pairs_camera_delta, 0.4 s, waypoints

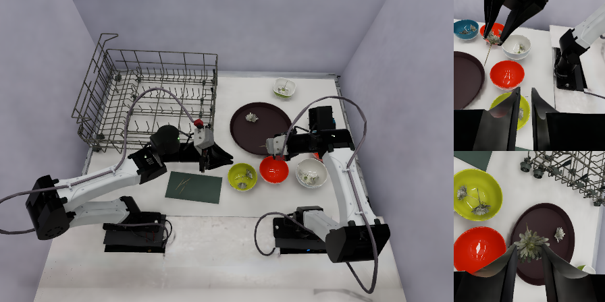R 147 -19 852, -79 6 61, -15 -98 -9, 29. L 7 22 785, 99 -1 11, 6 84 -54, 13. Camera 976, 2 -47 -88

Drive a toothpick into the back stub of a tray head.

R: position x=+6 y=+19 z=+5 rotation rx=-7.8 ry=-7.2 rz=+7.7 grip=-7 | L: position x=-42 y=+40 z=+73 rotation rx=-7.5 ry=-19.0 rz=-5.9 grip=+1
